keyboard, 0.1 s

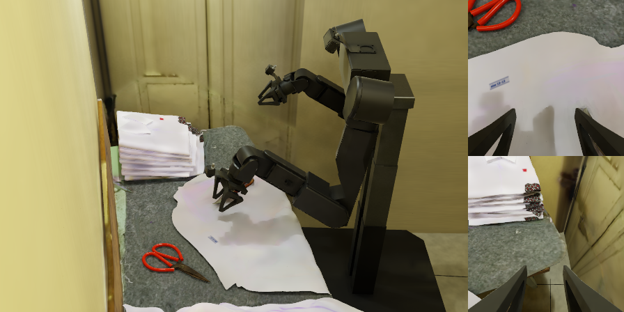R 100 1094 1885, -85 53 6, 7 0 100, 40. L -45 1175 1398, -52 83 -20, -31 3 95, 64. Base. Camera 1251, 0 58 81, 100 0 0

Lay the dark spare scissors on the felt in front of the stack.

R> x1 L> d9 f3 w35 i6 q3 l1 z9 B 0 0 -0.1
